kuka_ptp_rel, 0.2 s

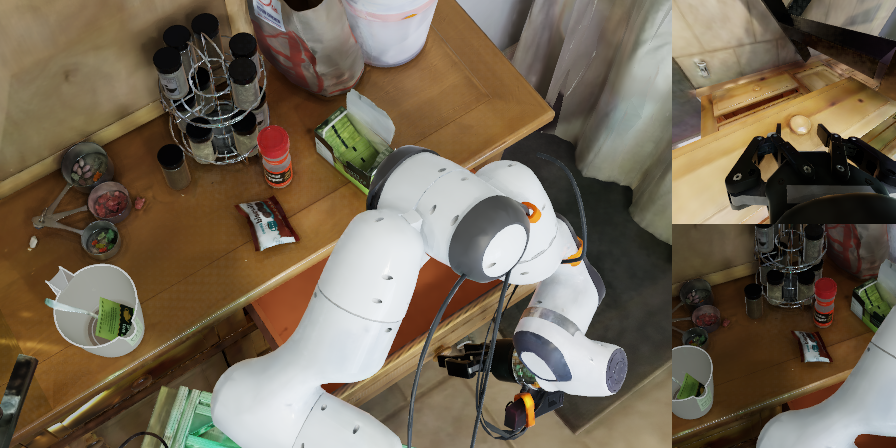R joints -13 50 -34 -130 70 112 -142, 282 -190 -173, 12 67 -73, -62 63 47, 66. Camera -206 -91 1384, 40 10 -91, 25 -97 0

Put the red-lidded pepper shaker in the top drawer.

PTP_REL {A1 4.47, A2 -8.11, A3 -4.62, A4 -4.68, A5 -4.33, A6 0.33, A7 3.73}
GRIP(82.2)
